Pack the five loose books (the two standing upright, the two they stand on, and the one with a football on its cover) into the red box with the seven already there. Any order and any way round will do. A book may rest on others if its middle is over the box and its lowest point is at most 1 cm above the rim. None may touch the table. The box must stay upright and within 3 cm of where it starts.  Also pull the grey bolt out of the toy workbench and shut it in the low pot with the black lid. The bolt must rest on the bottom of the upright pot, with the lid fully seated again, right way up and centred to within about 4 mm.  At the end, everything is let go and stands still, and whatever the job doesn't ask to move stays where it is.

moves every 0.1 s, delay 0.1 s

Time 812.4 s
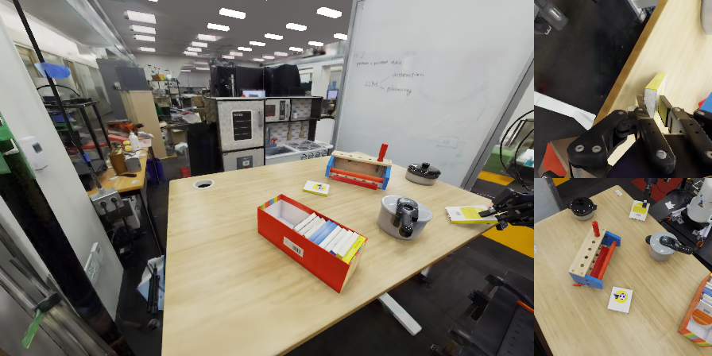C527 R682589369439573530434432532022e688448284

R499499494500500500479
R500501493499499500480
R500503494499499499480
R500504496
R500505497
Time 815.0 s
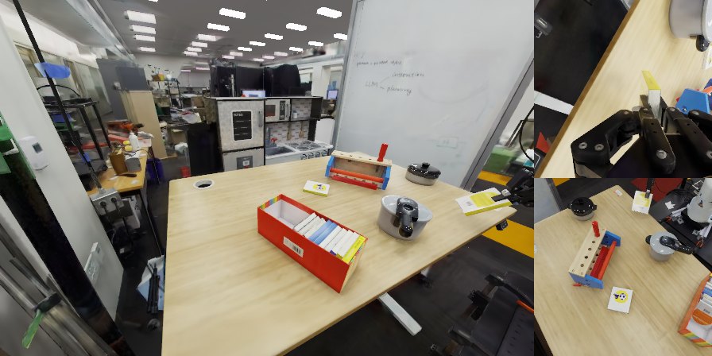C527 R681572368439573530434432532013e686450261

R500502501
R500502501
R500502501
R501502501
R501502501
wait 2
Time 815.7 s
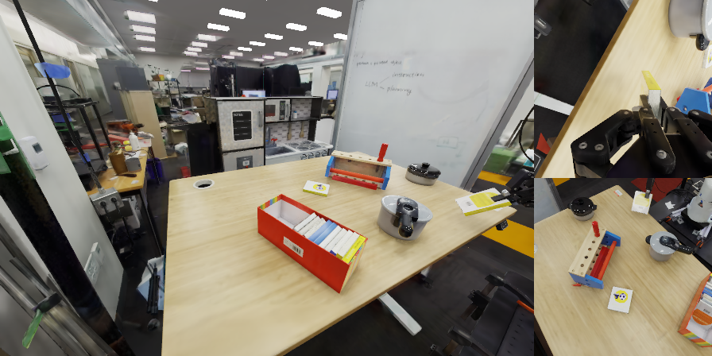C527 R681572368439573530435432533013e686450262

hold
hold
hold
hold
R496486500503493498490
R493472499506488496490
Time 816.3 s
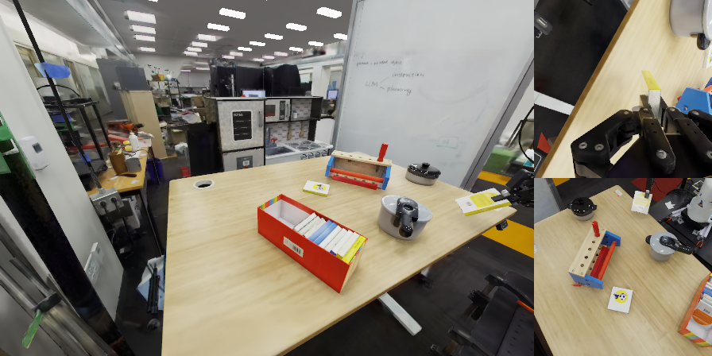C527 R681572368439573530434432532013e686450262

R486462498509483493490
R480456496510481492490
R473458493511480491490
R469461492511480491490
R465468491511480490490
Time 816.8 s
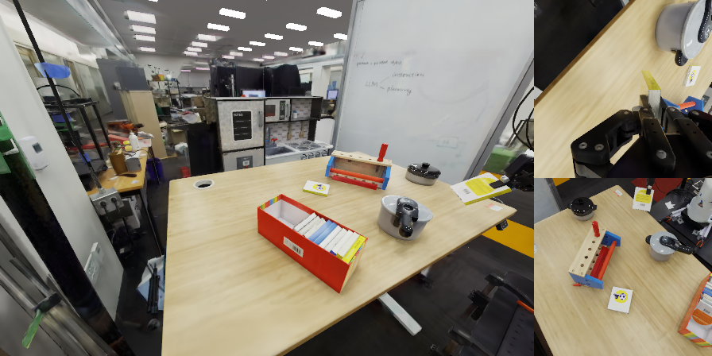C527 R672559369437574524425434507013e685453253

R462473491511480490490
R460478491511480490490
R459482490511480490490
R459486490511480490490
R459488490511480490490
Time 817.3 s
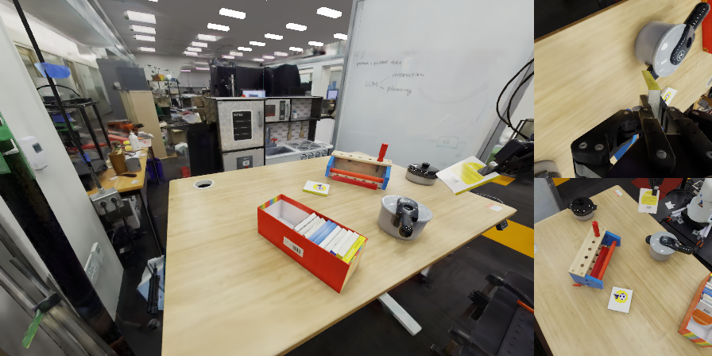C527 R656549368438576518422442478013e686456245

R460490491511481489490e504508485
R461491493512481489490e504506489
R461492496512482489490
R460492499513482490490
R459492501513482491490
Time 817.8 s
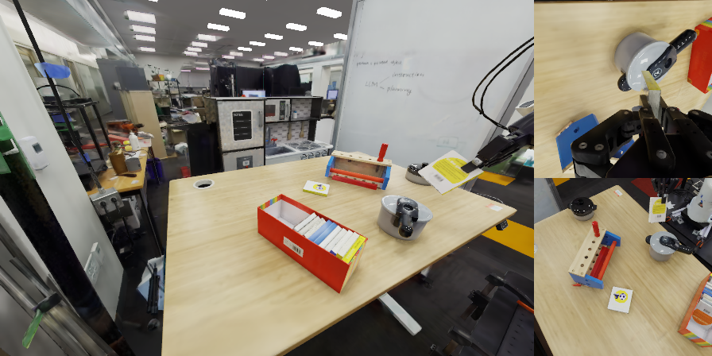C527 R640546364442581511425453454013e688458243

R458492502513482492490
R458493503513482492490
R458495505513482492490
R457496506513482492490
R457497507512482492490
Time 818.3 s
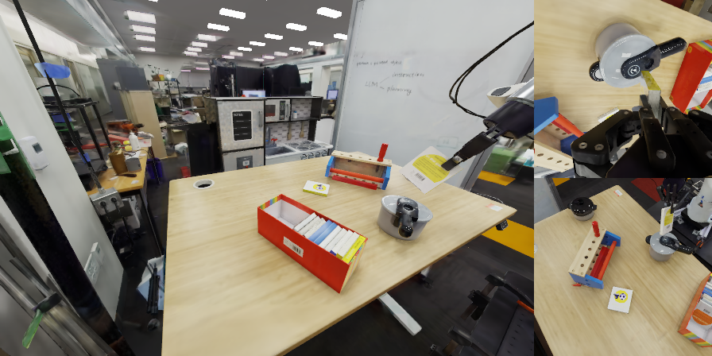C527 R621543362447585509438469428013e690457246

R456498507512482492490
R456498508512482492490
R456499509513482492490
R456499509513482492490
R457500509513482491490
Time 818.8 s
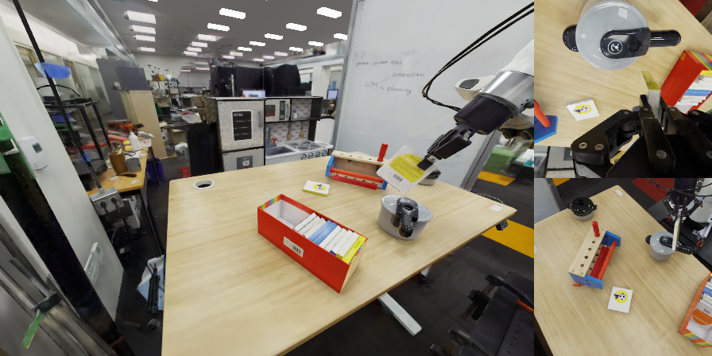C527 R605542360451587507455482413013e689453253

R457500510513481491490
R457500511513481491490
R456500511514481491490
R456500512514481491490
R455500511514481491490
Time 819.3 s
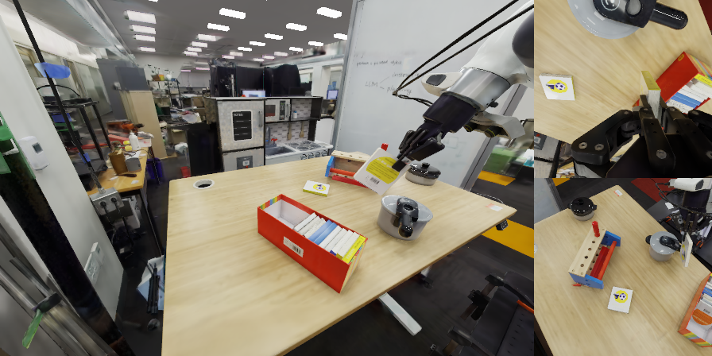C527 R587543359458590507477497403013e683450263

R454500511514481492490
R453500512514481492490
R453500512514481493490
R452500512514481493490
R452500512513481493490
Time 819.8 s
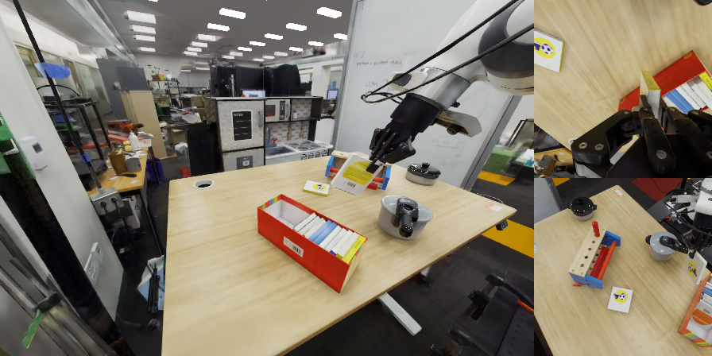C527 R569544358465593510506512401013e674448274

R451500511513481493490
R450500511513480494490
R449500511514480494490
R448500511514480494490
R448500511513480494490
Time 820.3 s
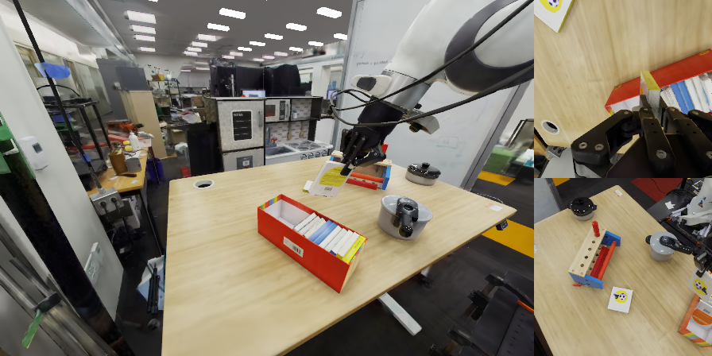C527 R552546357471595514533523408013e664449285

R447500510513481495490
R448500510512482495490
R461499509509487497490
R465499508508489497490
R470498508508490497490
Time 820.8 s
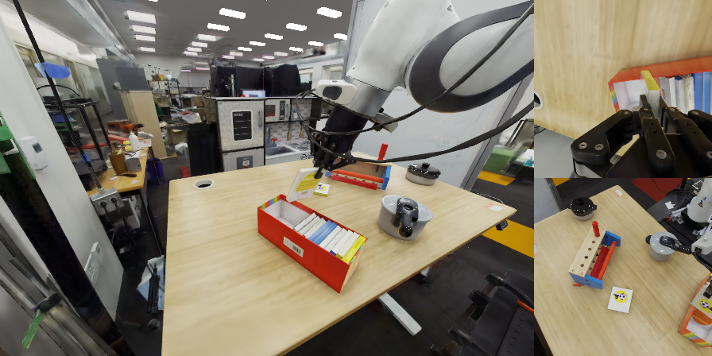C527 R536549357473595518554530421013e655452295

R472496507508491497490
R475496505507492497490
R478496505507493497490
R482496505506494498490
R485496506506495498490
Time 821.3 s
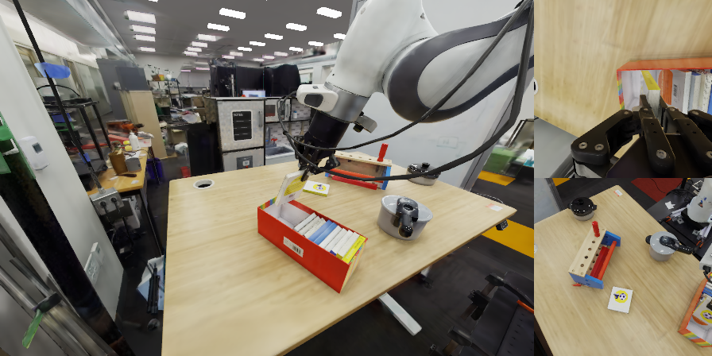C527 R528551357475594521563532429013e650455301

R487495506506496498490
R488495506506496498490
R488495505505496499490
R489494505505496499490
R492493505505497499490
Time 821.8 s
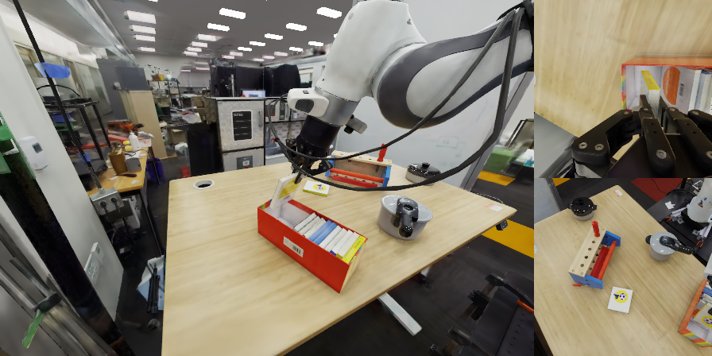C527 R525552357475594522567533433013e648456303

R495492505504498499490
R496491505504499500490
R497490506504499500490
R498490505504499500490
R498492504503500500490
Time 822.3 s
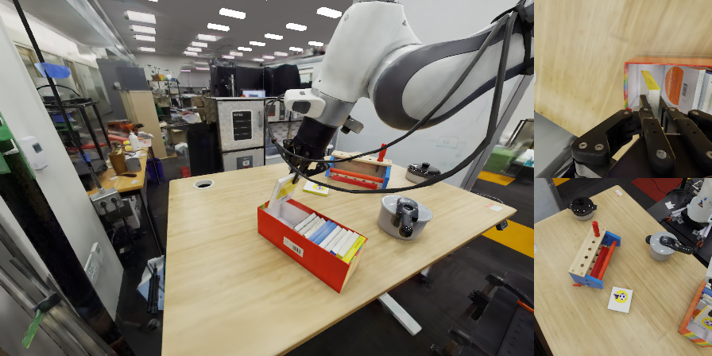C527 R523552358475594523568534435013e647457304

R499494502
R500497501
hold
hold
hold
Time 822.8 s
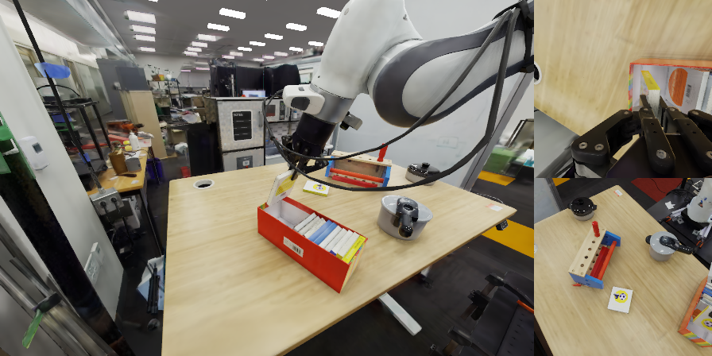C527 R523550359475594525568535436013e647457304

hold
hold
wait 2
R501508499
R501516499
R501526499
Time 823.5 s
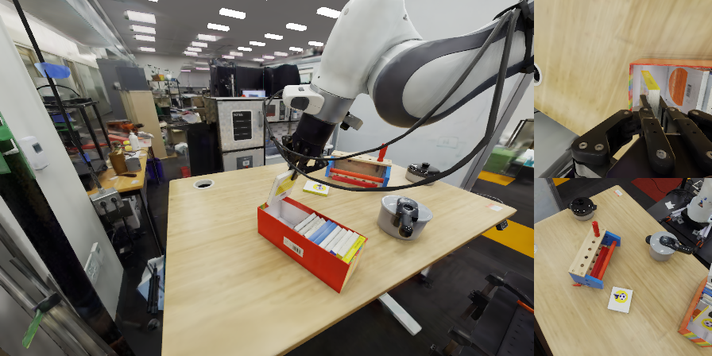C527 R523551359476594525568535435013e646457304

R500534499
R499542500
R498548500
R499551499
R499552497500499503490
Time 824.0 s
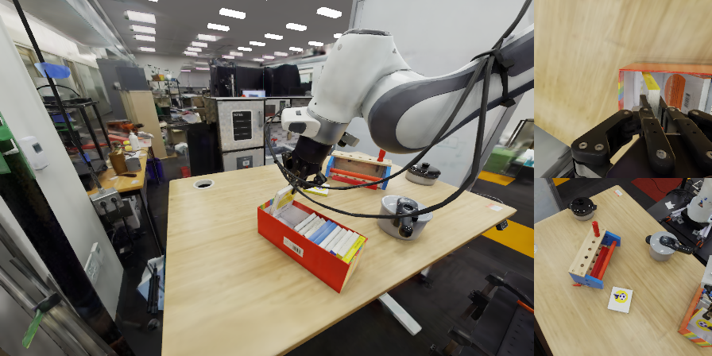C527 R524565359478594525568533435013e643460307

R504544492500499503490
R508536488500499503490
R507521490
R504510493
R502502496
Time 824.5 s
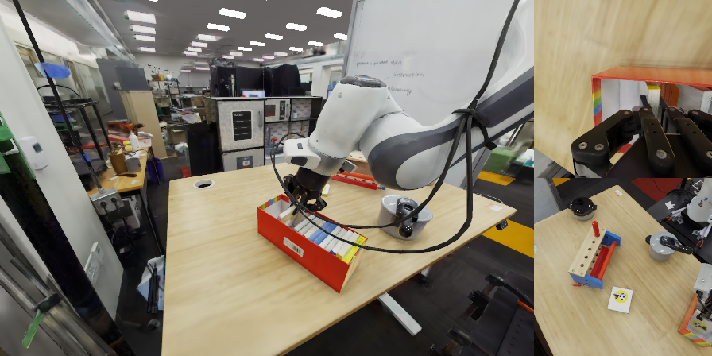C527 R526577356478594525569533435013e640462310

R501500498
R501500498500499503514
R501500499500499502514
R502500499500499502513
R503499499500499501511
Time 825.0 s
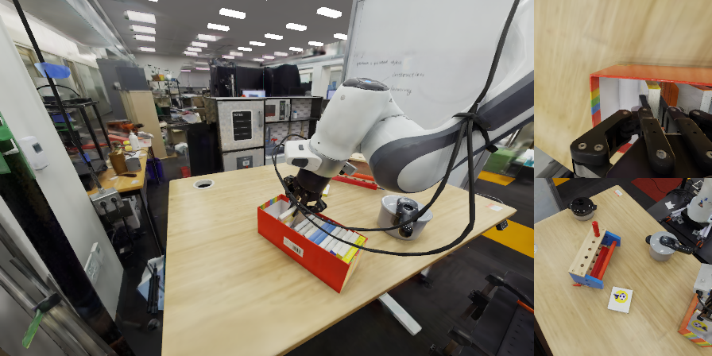C527 R526578356476594525568535435025e640462310

R503499499
R503499499
hold
hold
hold
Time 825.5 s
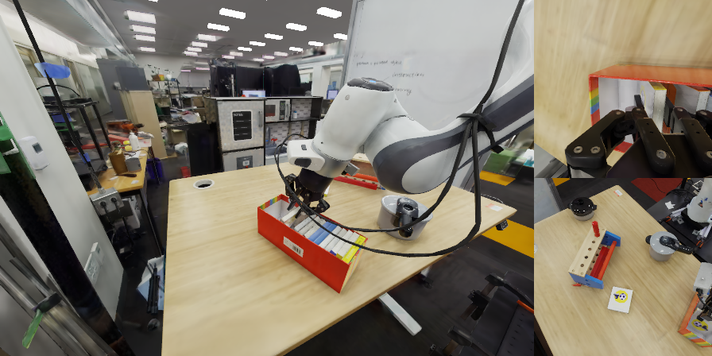C527 R526577355475594525568535436027e641462309

hold
hold
hold
R503492496
R507482492
R510469488
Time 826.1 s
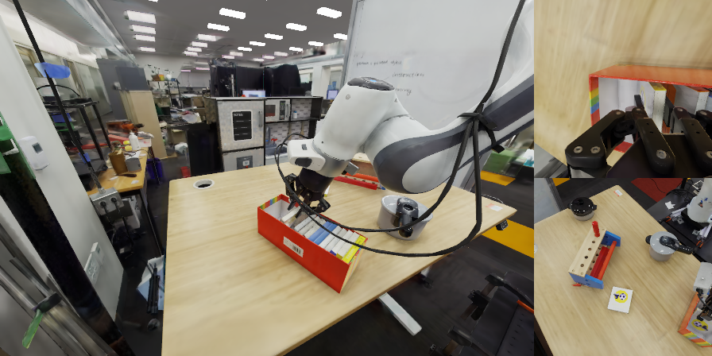C527 R527577355475594525569535436027e642461308

R513459486
R513460489
R512464492
R511478495
R508491496
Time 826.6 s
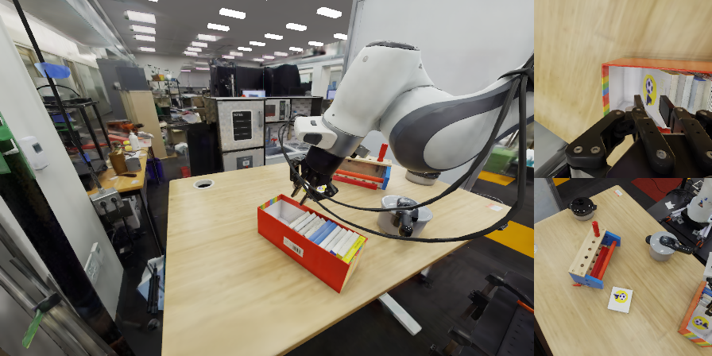C527 R528562353473593526568537437027e647456302

R507500497499501497500
R505503497498501497500
R504503498
R503502498
R501500499
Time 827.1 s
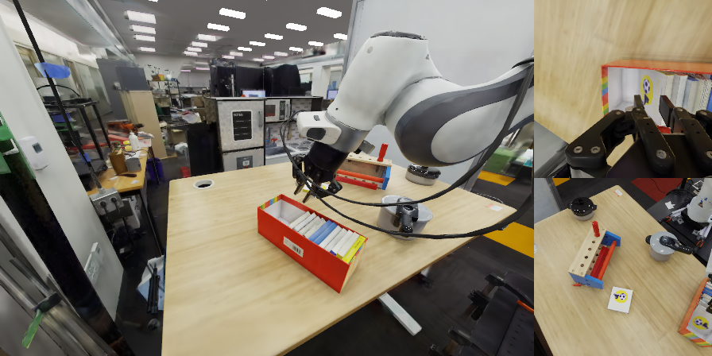C527 R530562352474593525568536436027e649455301

R500499499
hold
R498498501
R498498501
R498498502
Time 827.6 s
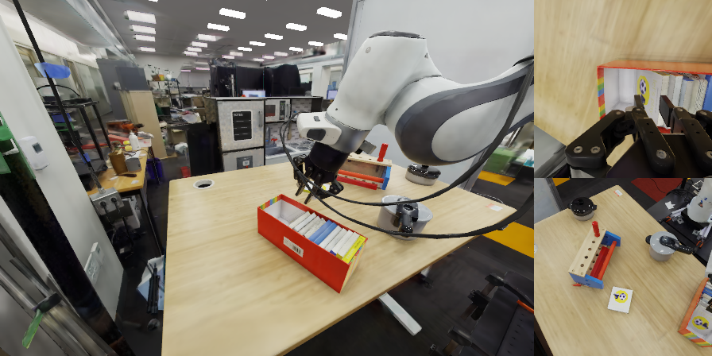C527 R530562352476594525568534436027e649455301

R498499501
hold
hold
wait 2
R501500507499507502500
R502498514497514503500
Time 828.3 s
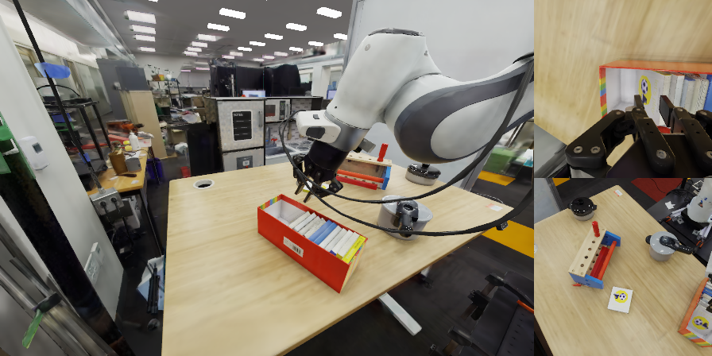C527 R530561352476594525568535435027e649455301

R504499523495521504500
R505501528494525505500
R505504531494527505500
R504507531493528505500
R503509530493528505500
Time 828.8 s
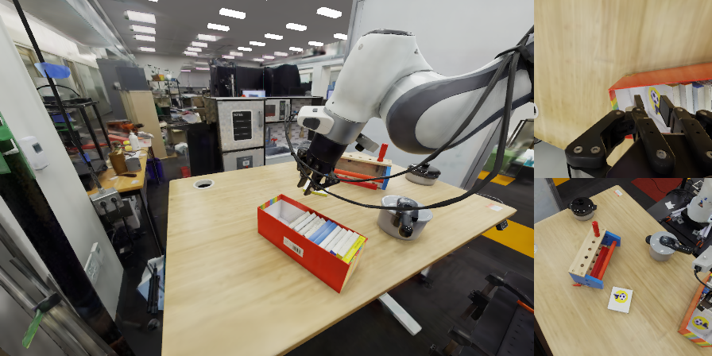C527 R533561361478594525545532417027e648456303

R502509530493528505500
R502510529494528505494
R502510529494529505494
R501510529493529505494
R501510529493529505500
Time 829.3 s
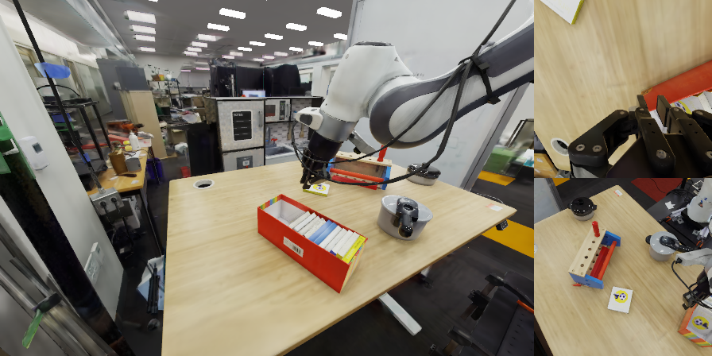C527 R535563372481595524513526404020e646458308

R501510529494528505500
R501510530494528505500
R501511529494528505500
R500511529494528504500
R500511529494528504494
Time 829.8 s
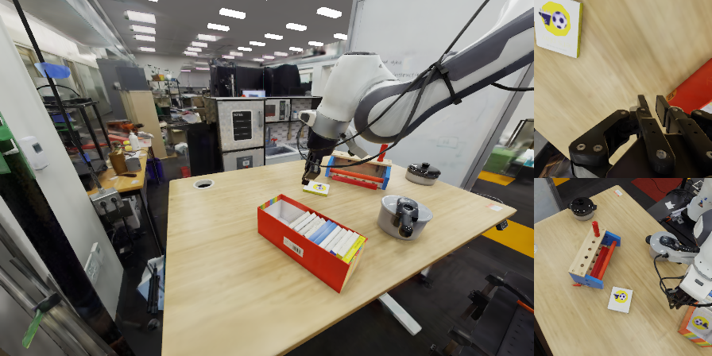C527 R538566383483596521479518404018e644461312

R500511529494529504494
R500512529494529504494
R500512530494529504500
R500512530494528504500
R500512530494528504500
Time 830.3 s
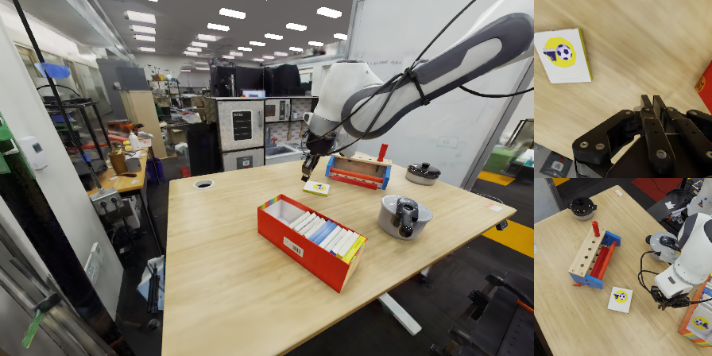C527 R540569392485597518450508414010e642465317

R500512531495528504500
R501512531495529504500
R501512531495529504494
R501513531494529504494
R501513531494528504494
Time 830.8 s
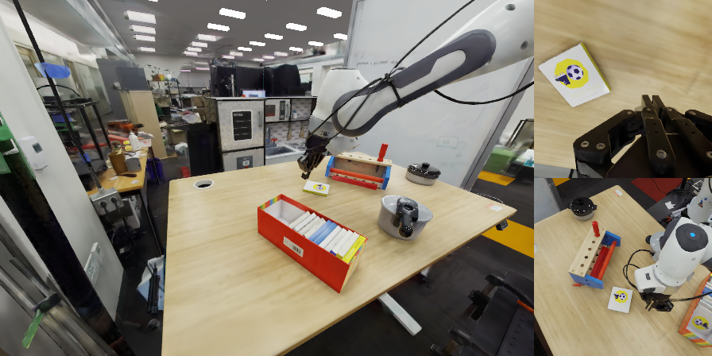C527 R542573403485598515421497438004e639470322

R500513531495528503500
R501513531495529503500
R501513532495529503500
R501513532495529503500
R501514532495529503500
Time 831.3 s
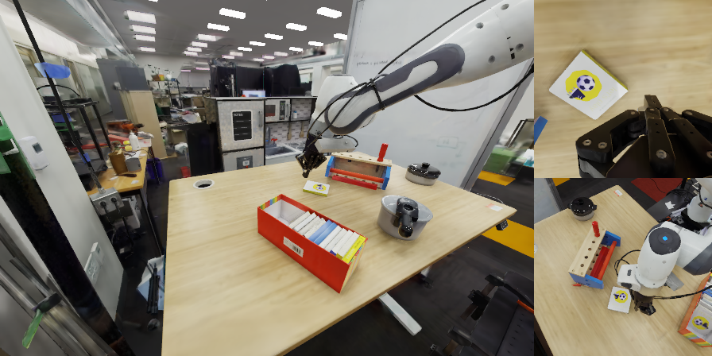C527 R544576413484598512406488468002e636476327

R501514532494529503498
R501515533494529503498
R501515533495529503498
R501515533495528503498
R500512525497521502498
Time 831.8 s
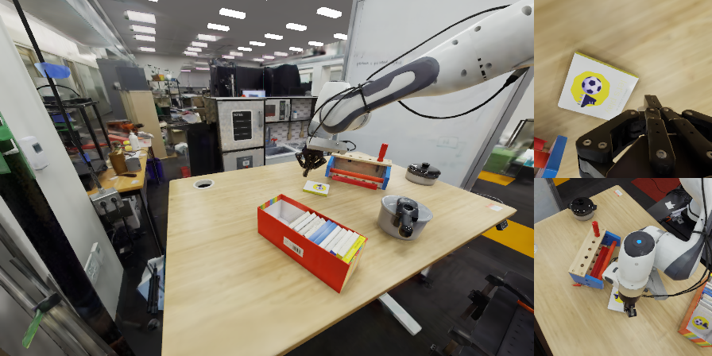C527 R545580422482598509402482499002e634482332

R500511523497519501498
R501510521497517501498
R501510520497517501498
R502509519498515501498
R502510517499514501498
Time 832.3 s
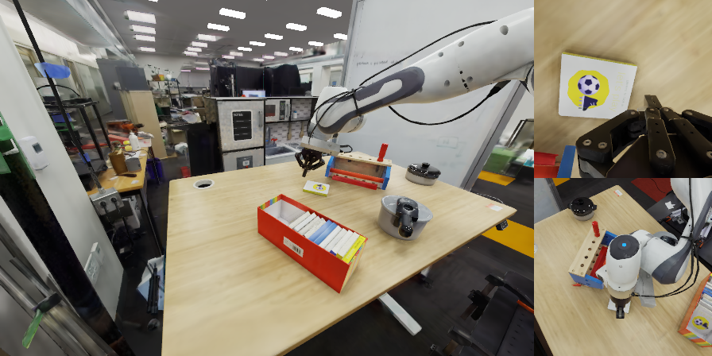C527 R545584429481598507405480522002e632488335

R502510515499513500498
R502510514499513500498
R502510514499512500498
R502508512499510500498
R502506510499508499498
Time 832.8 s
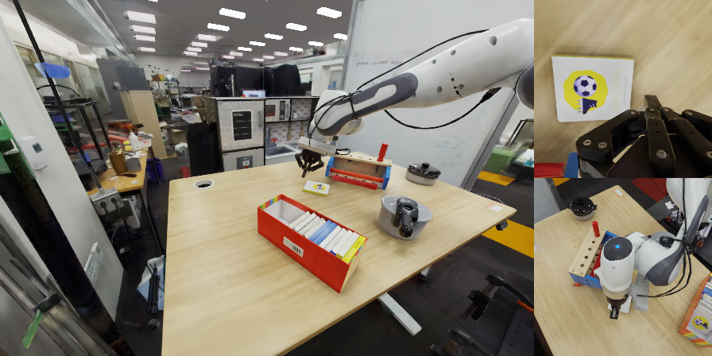C527 R546586431480598507408479532002e632491337

R501504509500506499498
R501503508501505499498
R501503507501504499498
R502503506501504499498
R502503505501503499498
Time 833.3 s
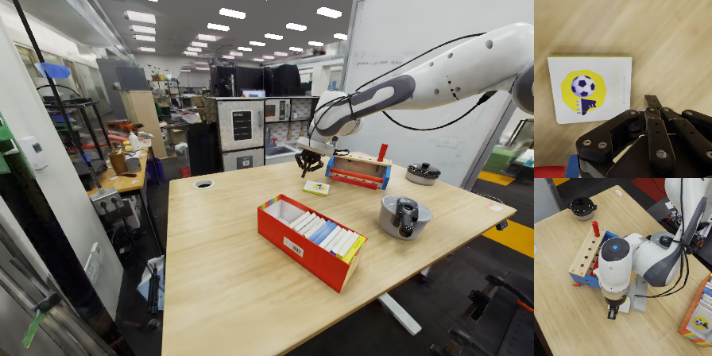C527 R546587432480598507409479536002e631492337

R501502504
R499501502
hold
hold
hold
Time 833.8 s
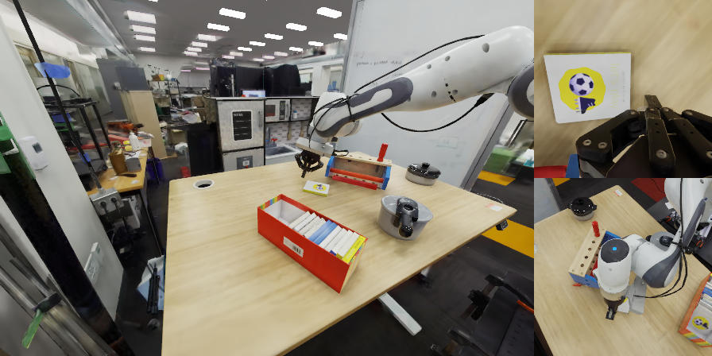C527 R546587434480598508410479538002e630493338

hold
R502500500
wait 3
R494504498
R488507496
R485514496
R484520497
R488524501
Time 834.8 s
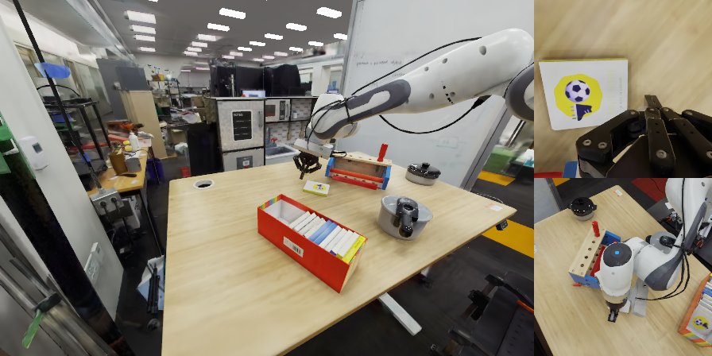C527 R543589432481598507410479537002e629495337

R491525504
R496518506
R499509506
R499502506
R498498505
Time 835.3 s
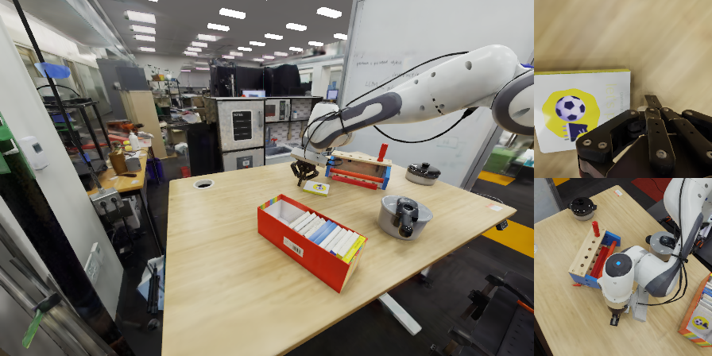C527 R542597431482598507409481538002e627499338

R503498502
R508498500
R513498497
R518498493
R526496487
R534495482
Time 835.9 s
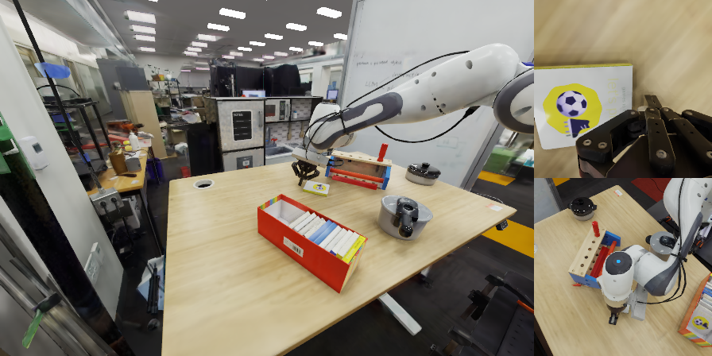C527 R544597432482598508410480538002e628497338

R541495478
R545496474
R547495472499499501498
R547495470
R547496468
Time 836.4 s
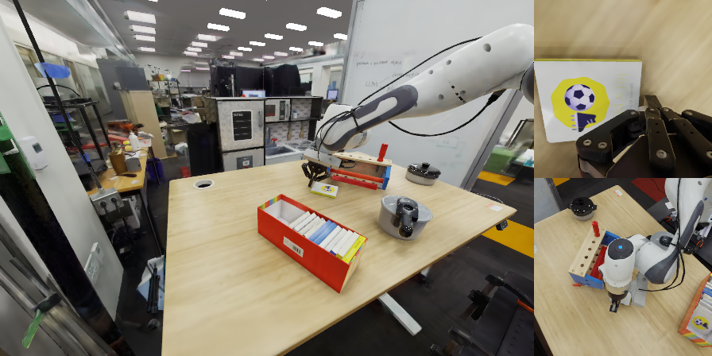C527 R557597429482598509410480539002e634487335

R546495468
R546496467
R545495468500499501498
R535495472
R531495474
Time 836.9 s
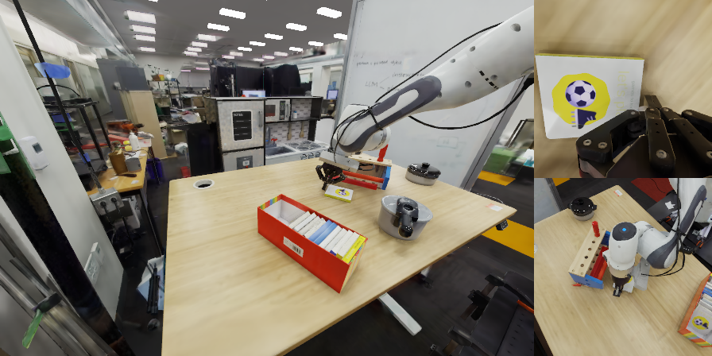C527 R571597423483598508410481540002e639477332

R527495476
R526496478
R524496480
R521496482
R519496483
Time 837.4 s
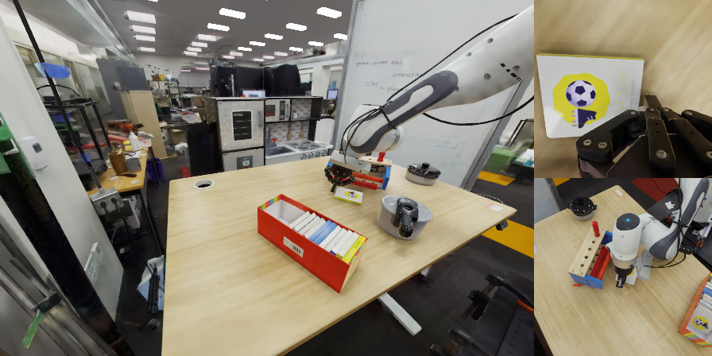C527 R577596420483598508410481540002e643473329

R517496484
R516496484
R516496484
R515496485
R512497486
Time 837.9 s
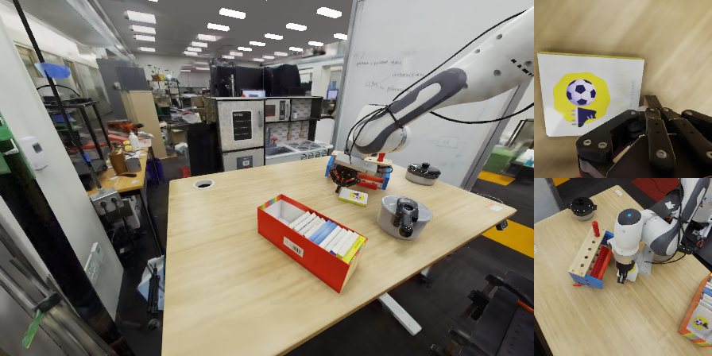C527 R581596418483598508410481540002e644471328

R510497488
R508497489
R507497490
R506497490
R506497490
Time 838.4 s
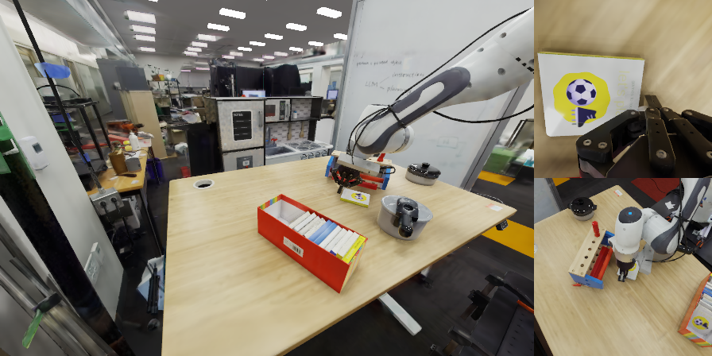C527 R582596417483598508410481540002e645469327

R506497490
R504498491
R502499494
R500501496
R499502499
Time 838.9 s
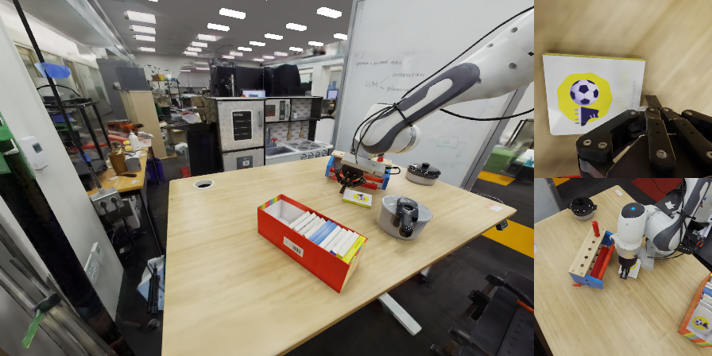C527 R584595415481598509410480539002e647467325

R498502501
R498503501
R498502501
R499502502
R499502502
R499502502
R499502502
R499502502
R496503501497503494498
R493505499494506488498
R491505498492507484498
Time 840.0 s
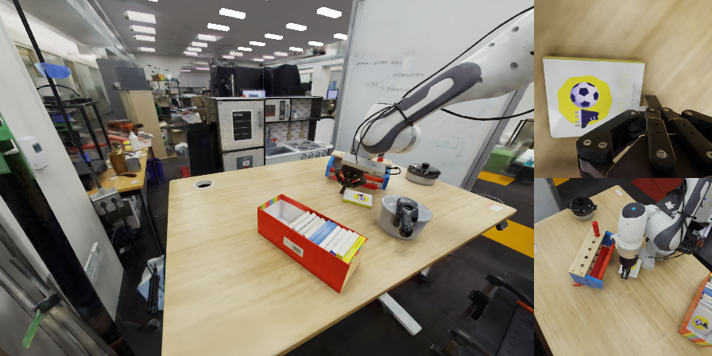C527 R584595413484598506410482541002e646468325

R489505500492507481498
R492503505495505485498
R496501509498504490498
R501499511500503493498
R505498510501502494498
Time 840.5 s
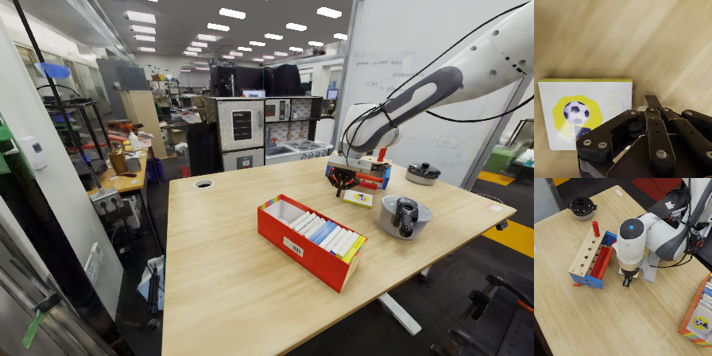C527 R580597411495600499411497546002e640472326

R511498505501502495498
R515498501501501495498
R519497495501499496498
R523497489501497497498
R529497483501496497498
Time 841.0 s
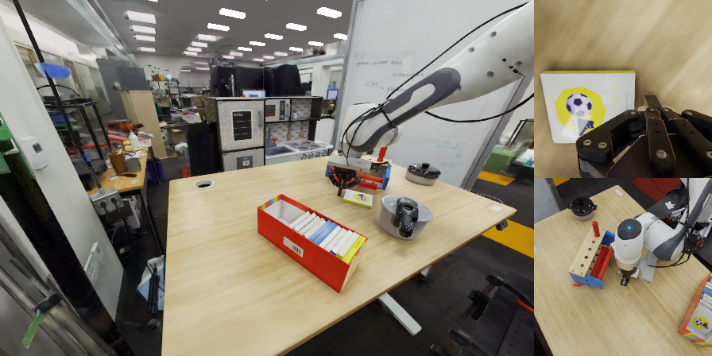C527 R582597412498600499411499546002e641472326

R533497479501494497498
R536496478501493498498
R536496477501492499498
R537496477501492499498
R537496478502492499498
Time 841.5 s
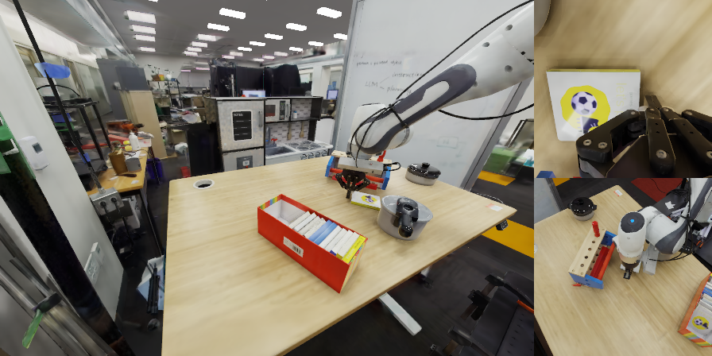C527 R591597408500600498409500541002e644468323

R538496478502492499498
R537496478502492499498
R537496479501492500498
R537496479501492500498
R537496480502493500498
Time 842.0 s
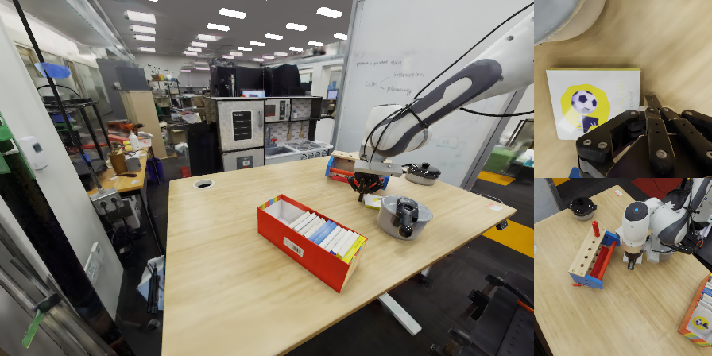C527 R600597403500600498406500534002e649463320

R537496480502493500498
R537496481502492500498
R537496481502492499498
R537496482502492499498
R536496482502492500498
